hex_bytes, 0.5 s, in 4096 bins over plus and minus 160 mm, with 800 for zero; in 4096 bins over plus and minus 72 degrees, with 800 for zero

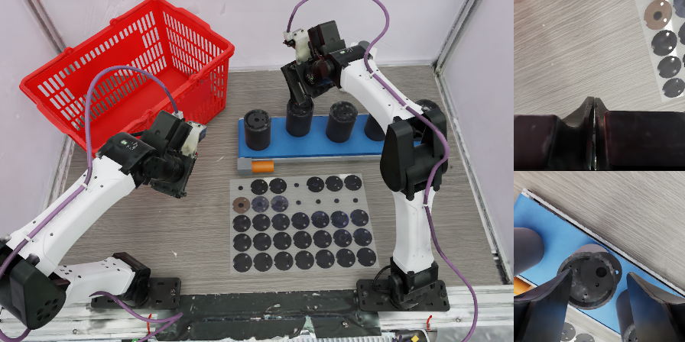R 104 790 685, -36 78 52, 83 0 56, 59. L -187 778 400, 14 91 38, 93 1 -36, 0. Camera 945, -2 87 50, 100 2 0

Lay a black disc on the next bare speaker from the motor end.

7A77FB8668017FD80152C800800800800800800FFF
